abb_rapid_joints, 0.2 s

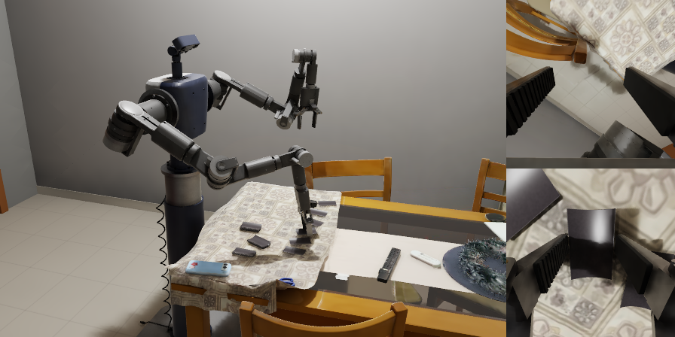R joints -31 92 40 -54 39 88 10, 590 -65 12, 15 10 -98, 50 -87 -1, 53. L joints -151 -78 116 -104 -65 148 -20, 462 382 309, -5 -1 -100, -67 -74 4, 75. Camera 950 -1673 869, -32 88 -34, 94 35 0
T_ROB_R: MoveAbsJ [-31.0,92.0,39.9,-53.7,39.4,88.3,10.3], vmax, fine, tool0;
T_ROB_R: g_MoveTo 52.8;
T_ROB_L: MoveAbsJ [-151.4,-78.4,115.6,-104.0,-64.6,148.0,-20.0], vmax, fine, tool0;
T_ROB_L: g_MoveTo 74.8;

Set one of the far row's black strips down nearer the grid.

T_ROB_R: MoveAbsJ [-31.0,91.9,40.0,-54.0,39.5,88.4,10.3], vmax, fine, tool0;
T_ROB_R: g_MoveTo 43.8;
